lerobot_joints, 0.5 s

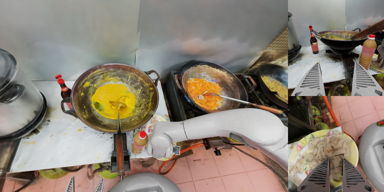R joints 42 -6 -127 -91 -62 62 37, 428 -90 46, 21 -26 -94, -93 24 -28, 38. L joints 133 9 -20 -145 -18 -6 -13, 294 274 219, 92 -16 -35, -17 -99 1, 105. Camera 239 154 885, 55 -20 -81, -14 -98 14
{"right_j1.pos": 42.4, "right_j2.pos": -5.6, "right_j3.pos": -127.0, "right_j4.pos": -91.1, "right_j5.pos": -61.7, "right_j6.pos": 62.4, "right_j7.pos": 37.4, "right_grip.pos": 32, "left_j1.pos": 132.9, "left_j2.pos": 8.8, "left_j3.pos": -19.7, "left_j4.pos": -145.4, "left_j5.pos": -18.4, "left_j6.pos": -5.7, "left_j7.pos": -12.7, "left_grip.pos": 87}

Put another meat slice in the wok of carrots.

{"right_j1.pos": 43.1, "right_j2.pos": -4.4, "right_j3.pos": -128.9, "right_j4.pos": -90.5, "right_j5.pos": -61.7, "right_j6.pos": 60.9, "right_j7.pos": 36.1, "right_grip.pos": 28, "left_j1.pos": 132.9, "left_j2.pos": 8.8, "left_j3.pos": -19.7, "left_j4.pos": -145.4, "left_j5.pos": -18.4, "left_j6.pos": -5.7, "left_j7.pos": -12.7, "left_grip.pos": 87}
